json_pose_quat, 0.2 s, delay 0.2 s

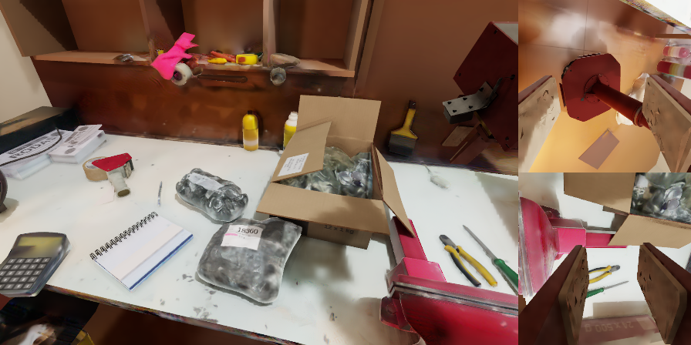R 492 -294 374, 35 -2 -94, 93 -8 35, 27. L 422 490 78, -1 -60 -80, -3 -80 60, 47. Base. Camera 170 -2 535, 84 -1 -54, 0 -100 1
{"right": {"position": [0.492, -0.294, 0.374], "rotation": [0.128, 0.724, 0.667, 0.121], "gripper": 0.027}, "left": {"position": [0.422, 0.490, 0.078], "rotation": [0.318, 0.948, -0.016, 0.001], "gripper": 0.047}, "base": [0.000, 0.000, 0.000]}

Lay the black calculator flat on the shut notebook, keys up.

{"right": {"rotation": [0.128, 0.723, 0.668, 0.121], "gripper": 0.026}, "left": {"position": [0.424, 0.515, 0.062], "rotation": [0.464, 0.864, 0.135, 0.142]}, "base": [0.000, 0.000, 0.001]}
